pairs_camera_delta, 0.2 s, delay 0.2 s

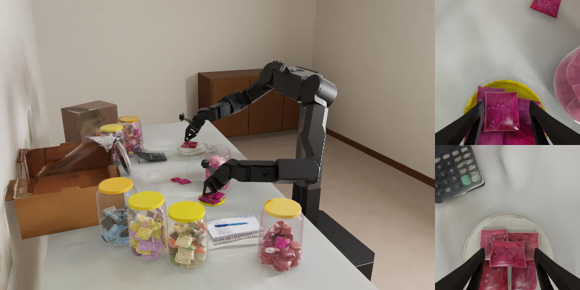R -170 -39 2228, -53 78 35, 13 -33 94, 59. L -38 199 1702, -53 63 57, 52 -29 80, 54. Camera 809, 0 -94 -34

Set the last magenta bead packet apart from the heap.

R: position x=+46 y=-13 z=-77 rotation rx=+0.3 ry=-20.9 rz=-7.6 grip=+28 | L: position x=+25 y=-49 z=-37 rotation rx=+0.3 ry=-0.7 rz=+1.2 grip=+10
